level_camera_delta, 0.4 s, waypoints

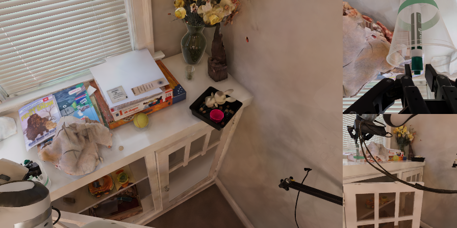R -448 638 296, -25 67 70, -94 1 -34, 27. Camera 1153, 1 78 62, 100 -1 0

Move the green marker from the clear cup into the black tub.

R491508516503501501499
